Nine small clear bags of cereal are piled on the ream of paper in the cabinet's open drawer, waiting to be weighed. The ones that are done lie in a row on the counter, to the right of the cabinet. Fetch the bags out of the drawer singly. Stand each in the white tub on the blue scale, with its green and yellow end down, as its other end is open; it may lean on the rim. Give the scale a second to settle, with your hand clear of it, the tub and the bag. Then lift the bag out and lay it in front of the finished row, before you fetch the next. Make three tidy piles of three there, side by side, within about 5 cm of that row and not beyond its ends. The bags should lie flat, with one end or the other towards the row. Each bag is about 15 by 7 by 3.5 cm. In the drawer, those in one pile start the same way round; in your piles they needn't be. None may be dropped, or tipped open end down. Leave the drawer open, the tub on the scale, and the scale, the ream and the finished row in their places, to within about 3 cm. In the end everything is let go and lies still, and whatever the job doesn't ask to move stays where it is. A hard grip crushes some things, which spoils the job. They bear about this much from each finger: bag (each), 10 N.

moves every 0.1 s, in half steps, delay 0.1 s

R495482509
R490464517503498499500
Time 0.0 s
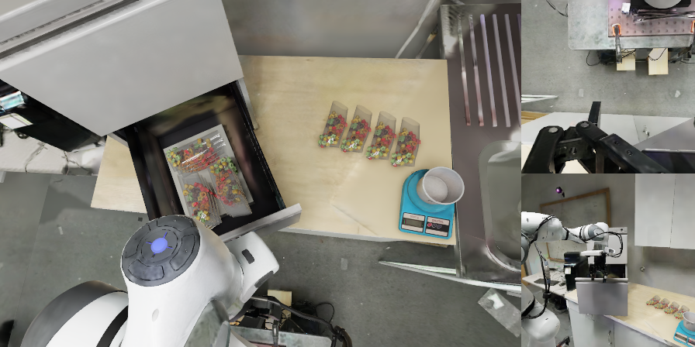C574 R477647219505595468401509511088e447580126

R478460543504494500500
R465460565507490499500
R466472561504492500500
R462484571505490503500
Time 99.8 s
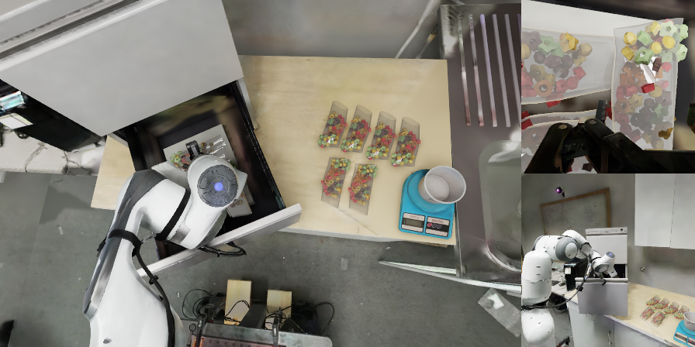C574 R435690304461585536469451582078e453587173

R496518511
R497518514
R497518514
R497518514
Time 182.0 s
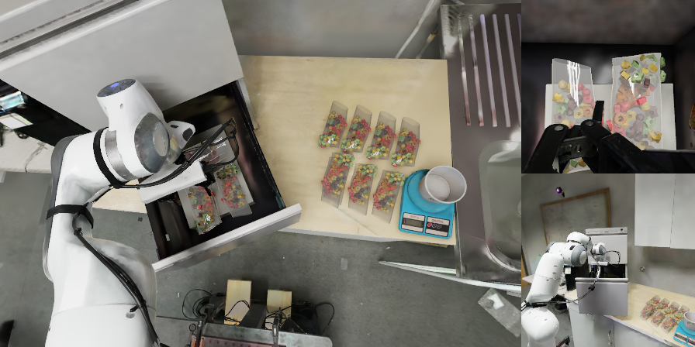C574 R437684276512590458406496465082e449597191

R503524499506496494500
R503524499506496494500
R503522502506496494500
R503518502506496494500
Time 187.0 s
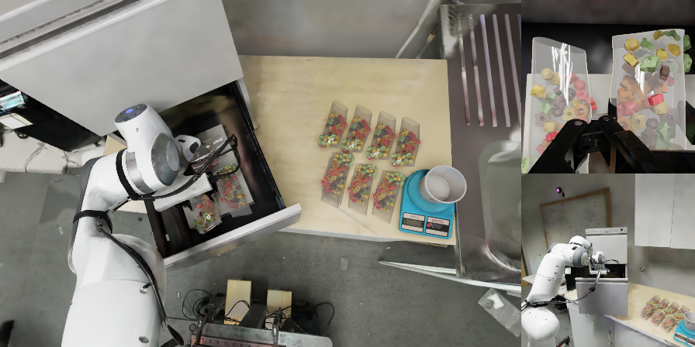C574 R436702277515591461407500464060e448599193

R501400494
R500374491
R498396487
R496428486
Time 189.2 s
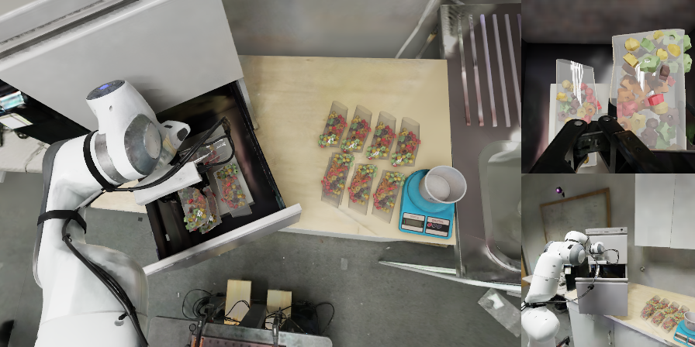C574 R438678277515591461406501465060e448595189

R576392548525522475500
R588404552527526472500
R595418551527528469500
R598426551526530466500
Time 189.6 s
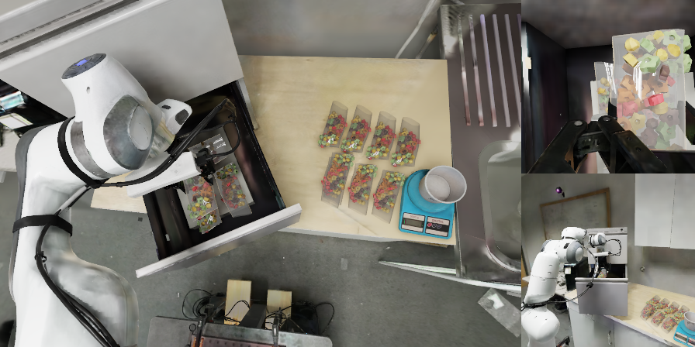C574 R449661284521594472404514476060e448593186

R601430548526530466500
R603432545525532468500
R597440539524530470500
R592446536523528472500
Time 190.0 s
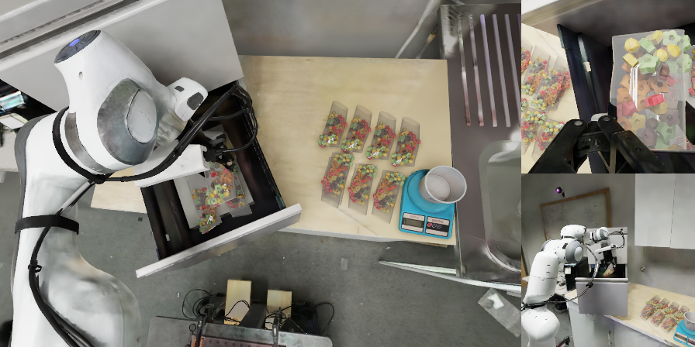C574 R465650289530593479405529492060e449593185

R579456531521524475500
R579462531520524477500
R583464533523524476500
R579470535522522478500
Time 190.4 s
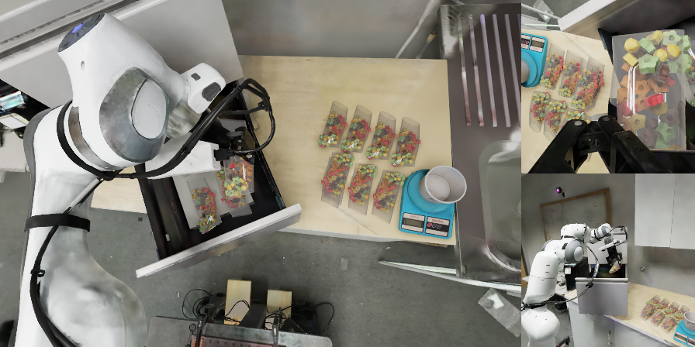C574 R477643291537591483408539506060e450593185

R583472535523522476500
R588474536524522477500
R584478534524520477500
R587482533524520477500
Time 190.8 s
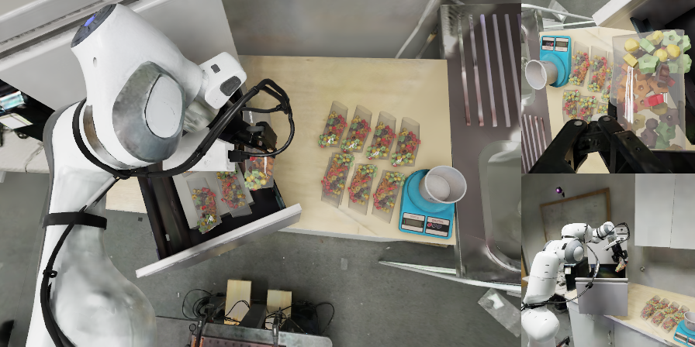C574 R489639294544589487413546519060e452593185

R591486530524522477500
R585488528523520479500
R589494525523520479500
R592500524524520477500
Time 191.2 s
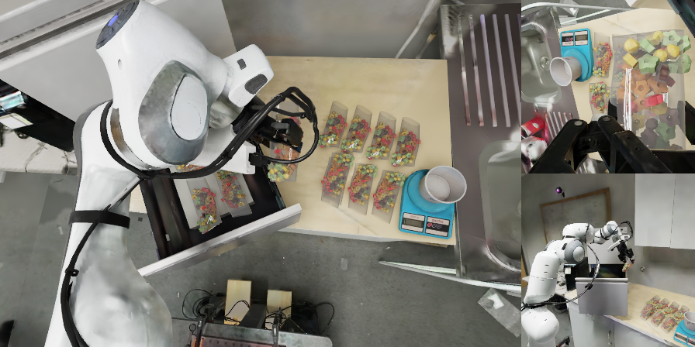C574 R502636296550586491420550533060e454593185

R587504521523520479500
R589510518523520479500
R591512514523518479500
R584514513522516481500
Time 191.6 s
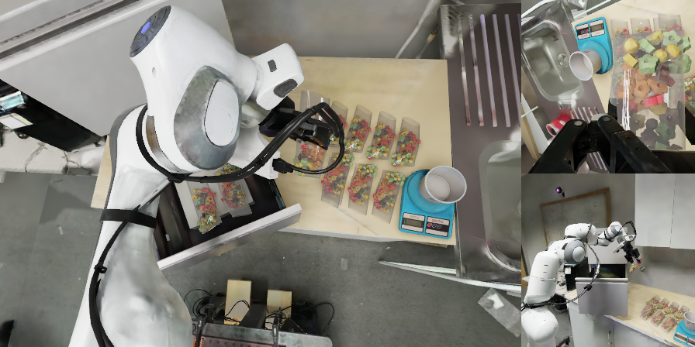C574 R516636297556583494428552546060e456593184

R586518510522516481500
R587520508525516480500
R579520506524516482500
R580522504523514483500
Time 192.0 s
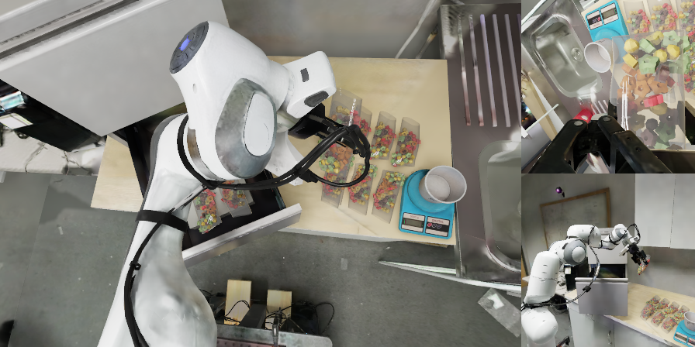C574 R530638298561579497437551558060e459593184

R581524502523514483500
R575522501523512483500
R578526500523512483500
R580530501525514484500
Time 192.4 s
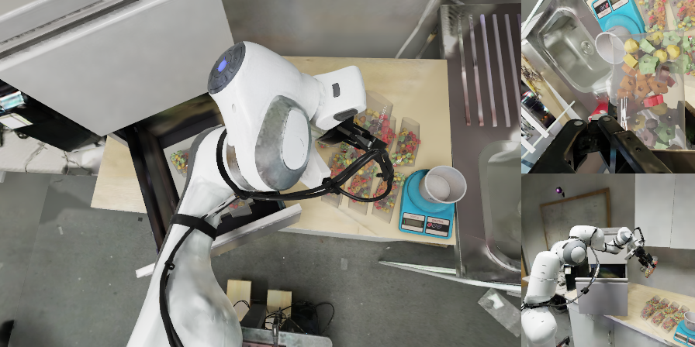C574 R543641297566575500445548568060e461593183

R572528502522512485500
R576530504524512486500
R578534507524510486500
R573534509521510487500
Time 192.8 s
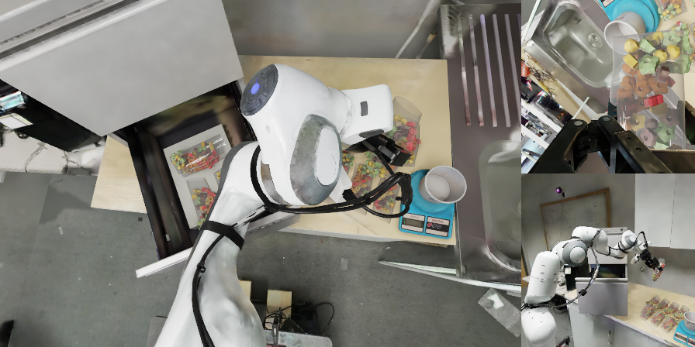C574 R555644295569572503453542577060e464593182

R576540511523510488500
R580542513523510488500
R576542515523508488500
R579544515523508488500
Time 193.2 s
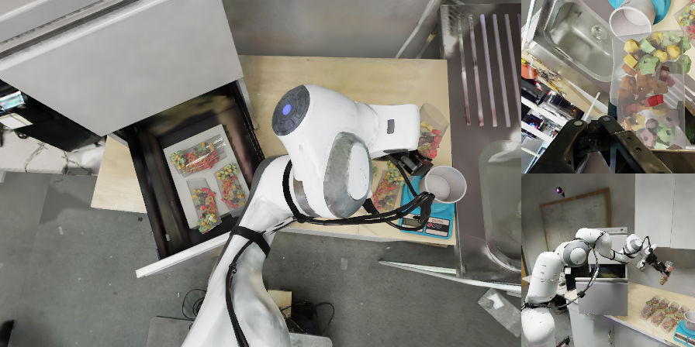C574 R567648293573569506460536584060e467595183

R581544516523508488500
R573542518522506489500
R575544517522506489500
R579546519524506490500
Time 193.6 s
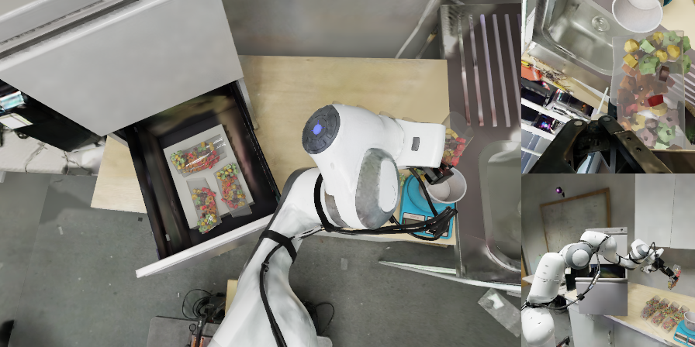C574 R579654292575565508466528590060e471597185

R574542519521506491500
R578544521523506492500
R583544524524506490500
R577542527523504492500
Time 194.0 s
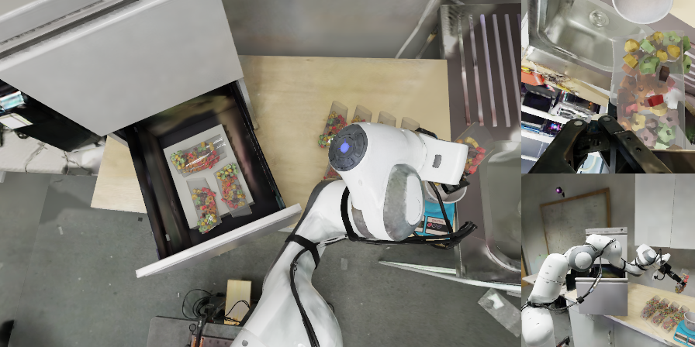C574 R591659290577563511471518594060e476601187

R579546526523504492500
R581550527523504492500
R576550529520502493500
R573560530520502493500
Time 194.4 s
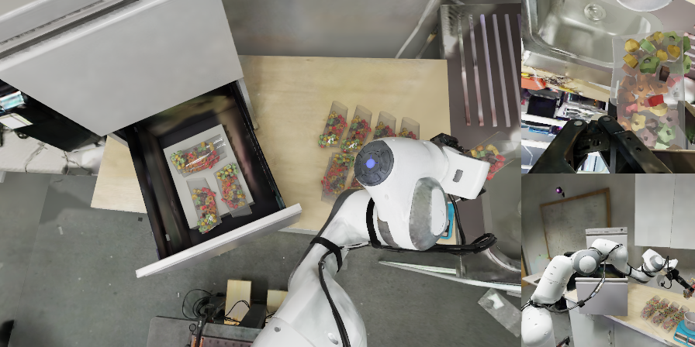C574 R602665289578561514476508597060e481606189

R570568530521502496500
R561566530518502496500
R550578530515500497500
R539588533514498496500
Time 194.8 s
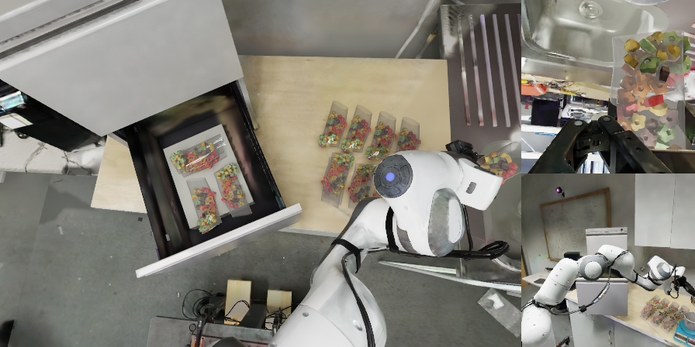C574 R612673288579559516479501598060e487613192

R523576533511498497500
R513576535506496497500
R506574533505496496500
R504578534503496495500
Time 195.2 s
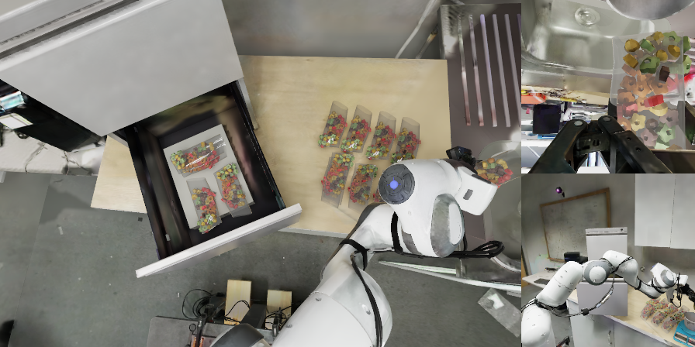C574 R615684289579559517480498598060e490619194

R503582531503494495500
R500584532501494494500
R500584532501494494500
R498562531501494494500
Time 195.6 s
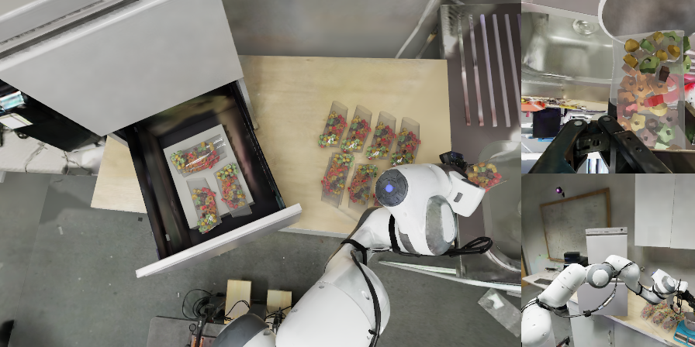C574 R616695289579559517480497598060e491624197

R498556531501494494500
R497552530501494494500
R498548529501494494500
R496546528503494495500
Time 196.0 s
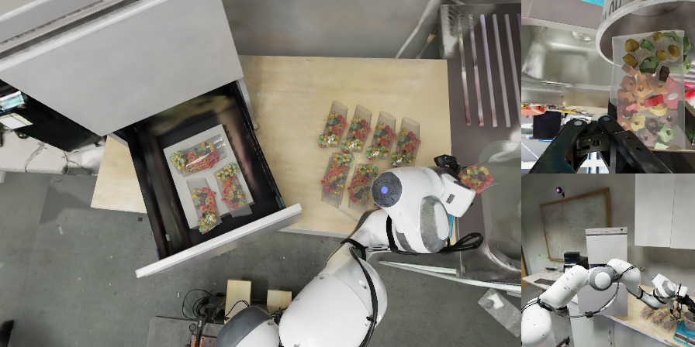C574 R616701290579559517481497598060e492628199

R496544528503494495500
R496540528501494494500
R494536527500494496500
R497532526500492496500
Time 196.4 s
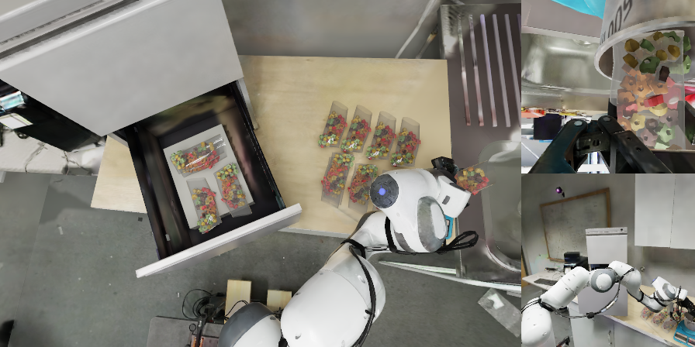C574 R617705290579559517481497598060e492631200

R502528524500492496500
R506526522502494497500
R506524522502494497500
R504522521502494497500
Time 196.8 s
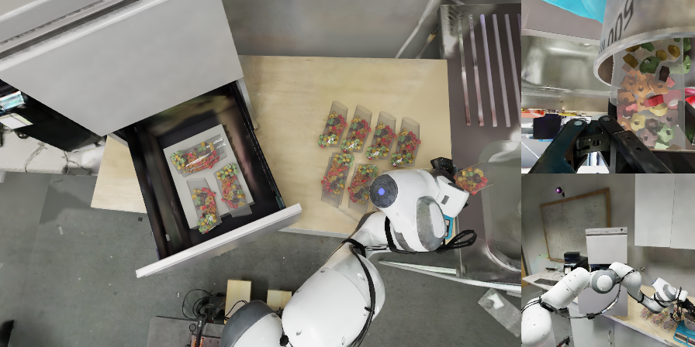C574 R618707290579559517481498598060e493632200

R499522522502494497500
R496520523502494497500
R496520523502492497500
R494520522502494497500
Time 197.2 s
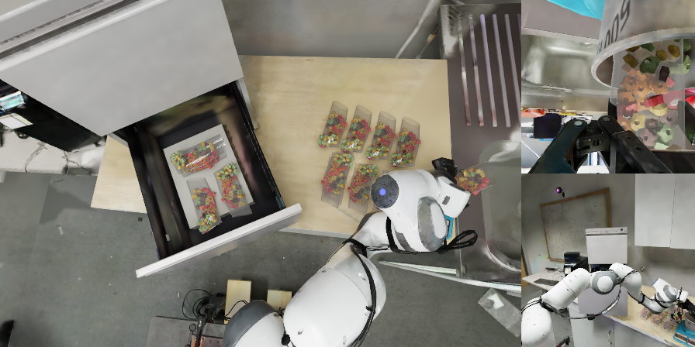C574 R618707291579558517480497598060e494634200

R496518519501494498500
R498512512
R500504509
R501498503
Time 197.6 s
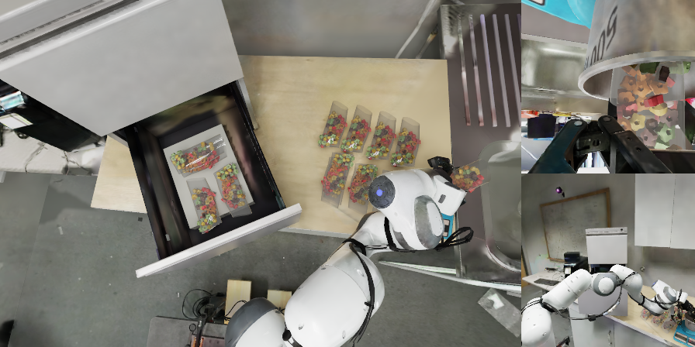C574 R617710293579558520478497597060e494636201

R503496499
R501496498
hold
hold
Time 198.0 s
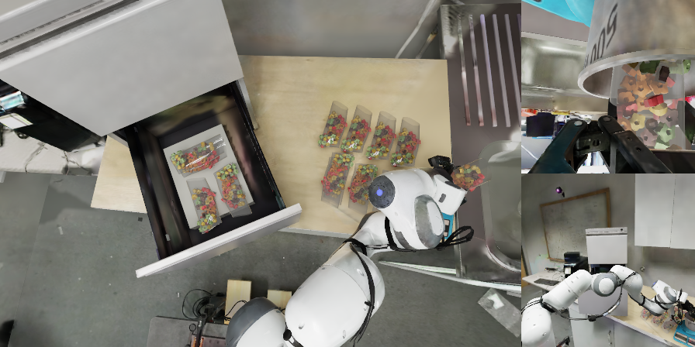C574 R618709293580557520478497597060e494636201

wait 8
R500500496
R500500496
hold
hold
hold
hold
R497498498500500500527
R497498498500500500527
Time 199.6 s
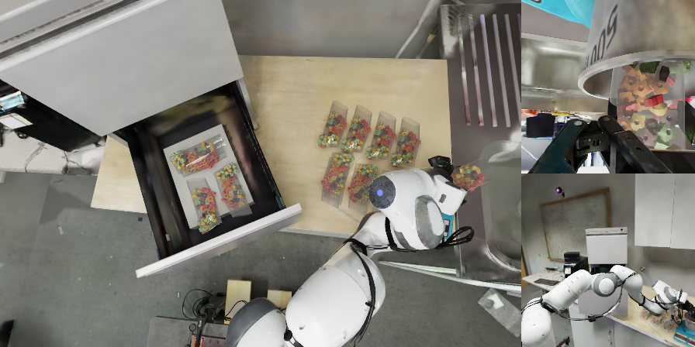C574 R618710293579557520478497597063e494636201

R497498498500500500525
R497498498500500500516
R497500498500500500507
hold
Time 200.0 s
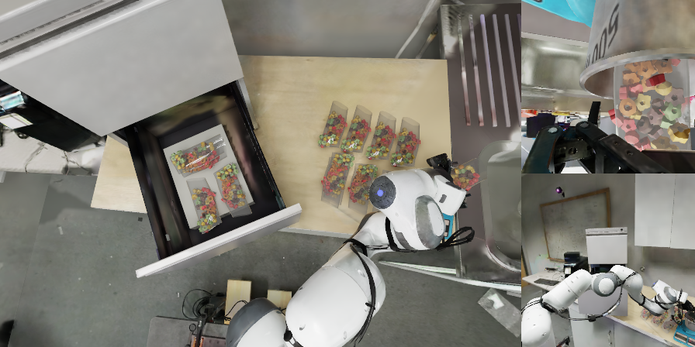C574 R618709293579557520478497597088e494636201

R491496500
R485490498
R478480494
R473474491
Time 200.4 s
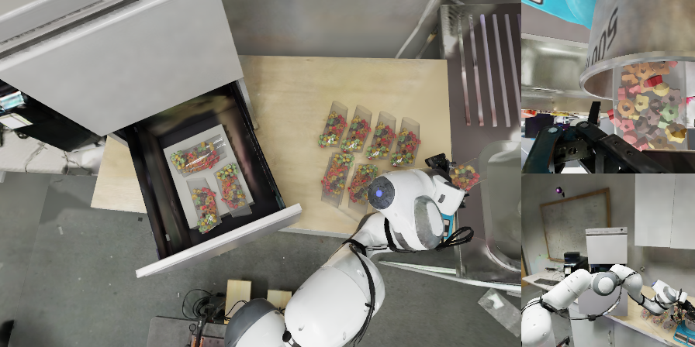C574 R616709293579558521477497597088e493633201

R467468486
R463466484
R464464482492498493500
R466462483485494487500
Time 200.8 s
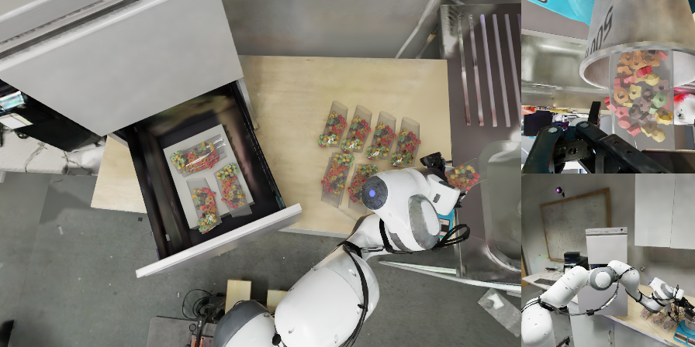C574 R611704292580557521476499597088e489628201

R469462482480490482500
R469462485479488481500
R471462486478486478500
R471460486478486478500
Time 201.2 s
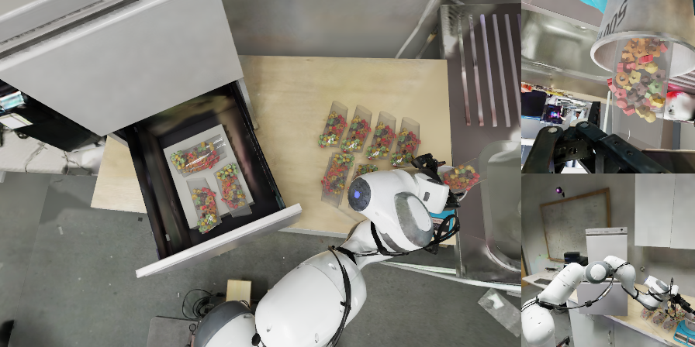C574 R606699291583552520469514594088e482622202

R481470489445468476500
R490480494412450473500
R499486497384436469500
R506488497370430466500
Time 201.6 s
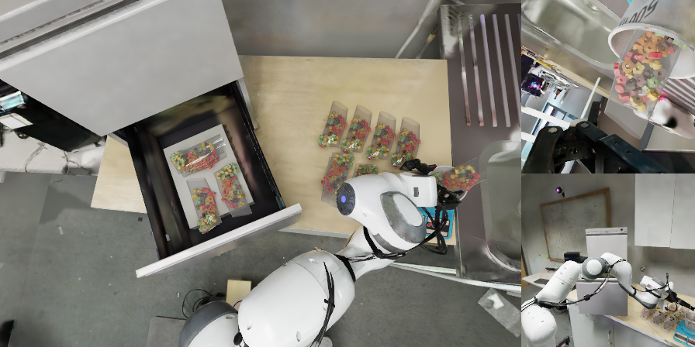C574 R603696290585548521454549574088e479619202

R510488499368430465500
R511488501403448473500
R511486501400448474500
R511486501390442470500
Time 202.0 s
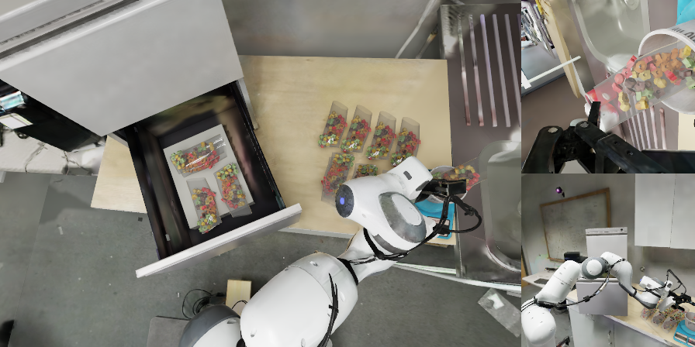C574 R602697289585548521448584518088e479618201

R511486501375434466500
R512486502372432467500
R512486502403450473500
R514486503401448472500
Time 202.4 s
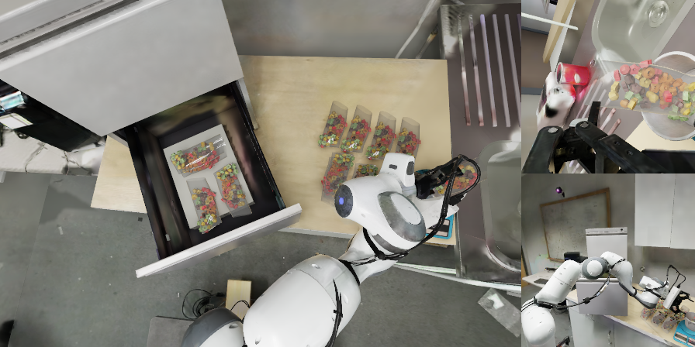C574 R602697289585548521466581451088e481617200

R514486503390442470500
R515488502381436467500
R515486502409452474500
R520494502433466481500
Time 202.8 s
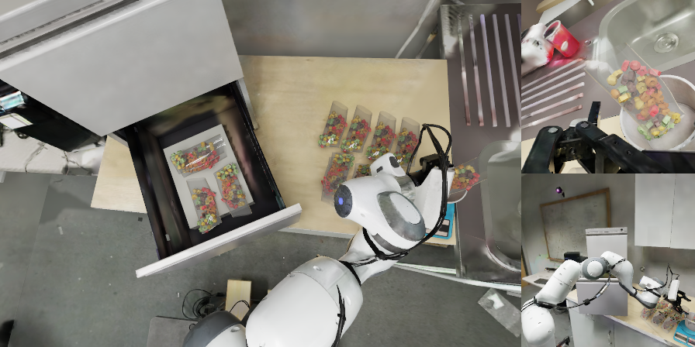C574 R602697289585548521498544410088e481617199

R523504504449476485500
R520504505467486489500
R524508507474488490500
R526512508476488489500
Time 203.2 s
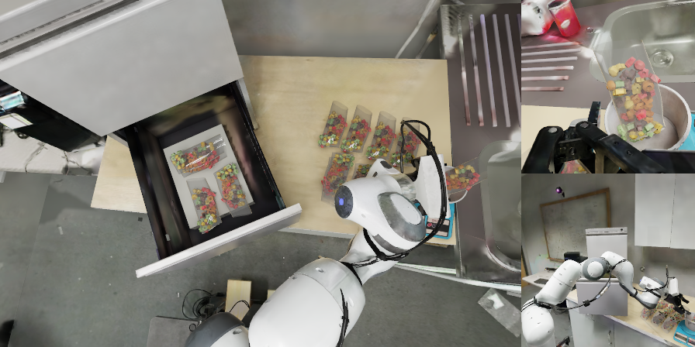C574 R602698289585549521510524403088e482617198

R527516509475488491500
R529518510475488491500
R532518513475488491500
R532516516476488489500
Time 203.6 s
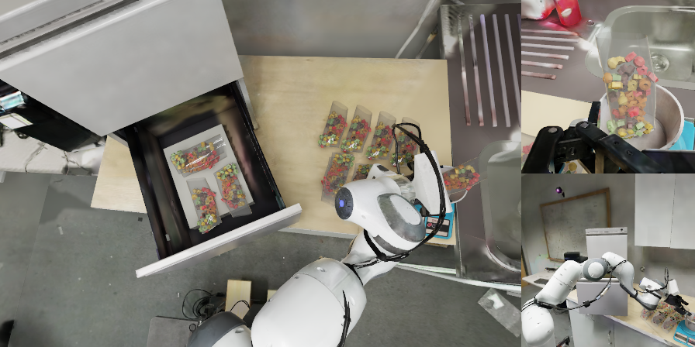C574 R603700288585549520518510402088e483618199

R531512518483490490500
R529506518489494491500
R528502520497498494500
R526498519499500493500
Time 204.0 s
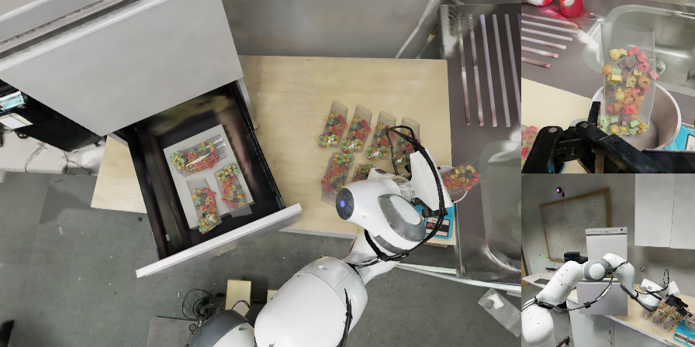C574 R603702288585549520522501403088e484619199

R527496517
R525498516
R523496515
R517494514
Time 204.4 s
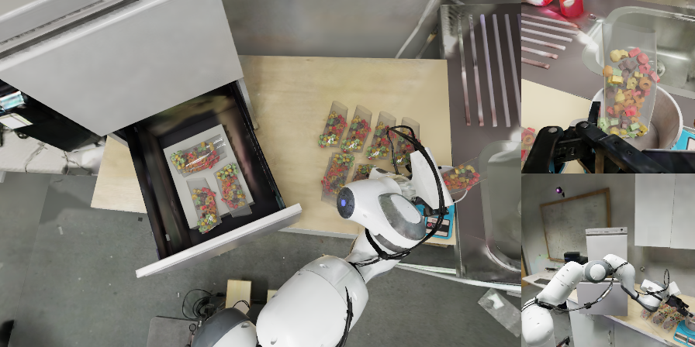C574 R605703289586548520522500402088e484621200

R511490513
R504490509
R500492504
R497496501
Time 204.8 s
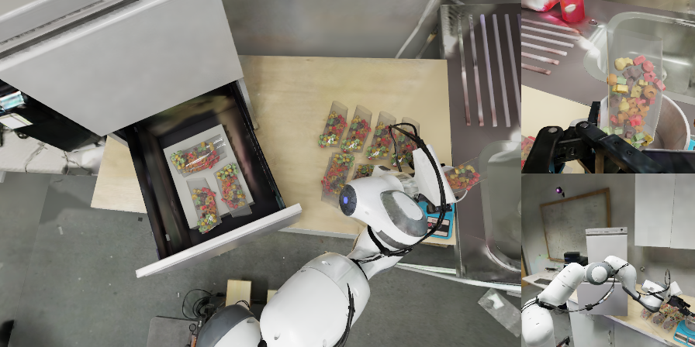C574 R607702291586546520522501403088e485623200

R497500496
R497502496
R497502496
R497502496
R497502496
R497502496
R497502496
R497502496
R497502496
R497500496
R497500496
hold
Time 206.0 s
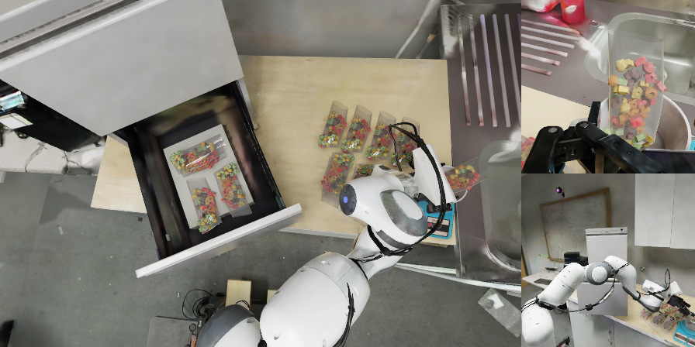C574 R607702290586547520522501402088e486623200

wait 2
R498496499
R503498502500492504500
R510498503499484506500
R515500506498478508500
R521498507496474507500
R531506515498478503500
R539514524497484501500
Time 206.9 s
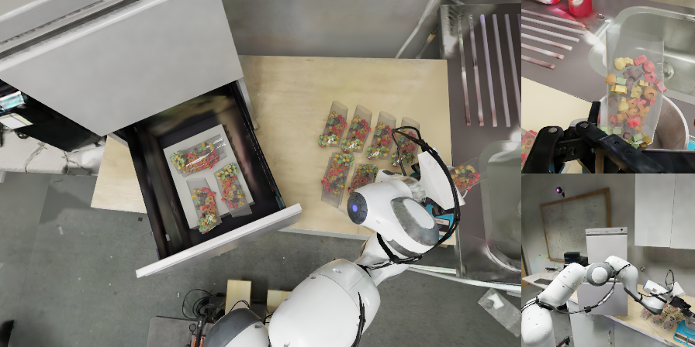C574 R609702289582550526530501405088e489623198

R543522533498488499500
R543530538498490499500
R540534539501492498500
R531526534501492498500
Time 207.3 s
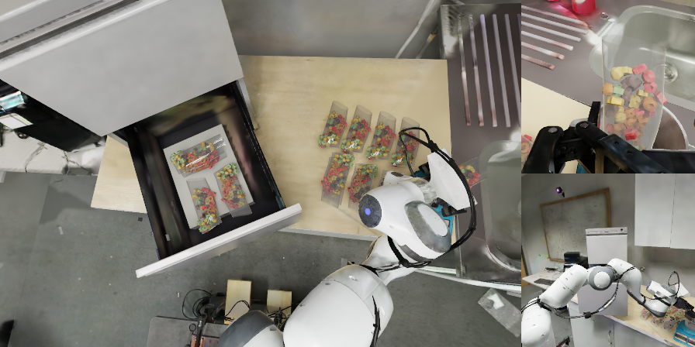C574 R614704291581551527532501405088e493627197

R529522530502492497500
R525518528500492496500
R525516528500492496500
R525518528501494498500
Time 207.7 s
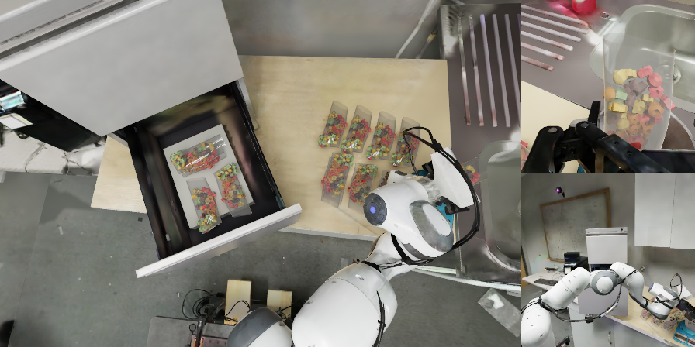C574 R617706292581551528532501405088e496631197

R525518525501494498500
R525518525499494497500
R520516521499494497500
R516512520499494497500
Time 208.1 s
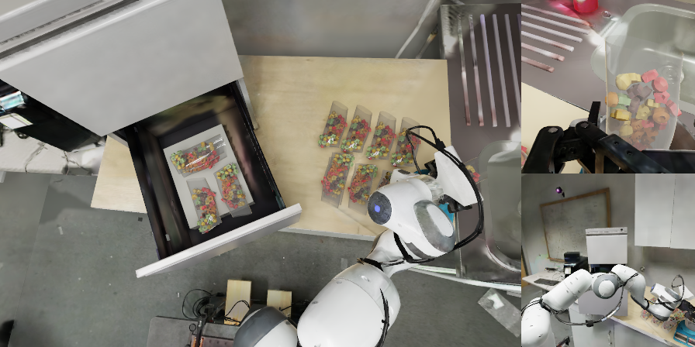C574 R619708293581551529533501405088e498634197

R513510519
R509508517
R507508516
R508510514
